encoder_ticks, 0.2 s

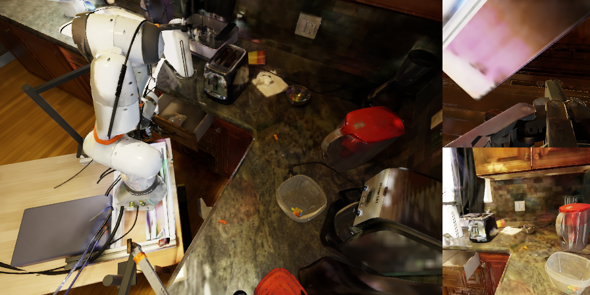R joints 57 23 23 -152 -78 151 108, 55 338 75, 30 -6 -95, -68 69 -26, 0. Camera 229 -403 1067, 11 51 -85, 98 -21 0
2692,2312,2307,319,1158,3766,3277,0

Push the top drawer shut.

2689,2349,2280,369,1130,3754,3261,0
